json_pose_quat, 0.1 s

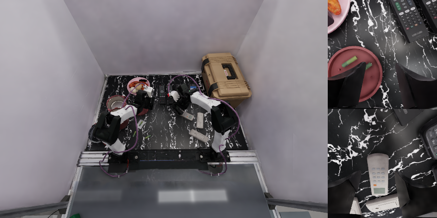R 336 -101 58, 19 30 -94, 84 -54 0, 67. L 389 149 69, 71 -28 -64, -37 -93 -1, 61. Camera -179 32 952, 50 0 -86, -1 -100 0
{"right": {"position": [0.336, -0.101, 0.058], "rotation": [0.085, -0.862, -0.474, -0.157], "gripper": 0.067}, "left": {"position": [0.389, 0.149, 0.069], "rotation": [0.076, 0.890, -0.170, 0.416], "gripper": 0.061}}

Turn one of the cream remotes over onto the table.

{"right": {"position": [0.334, -0.102, 0.051], "rotation": [0.084, -0.864, -0.473, -0.152], "gripper": 0.068}, "left": {"position": [0.388, 0.149, 0.066], "rotation": [0.074, 0.893, -0.169, 0.411]}}
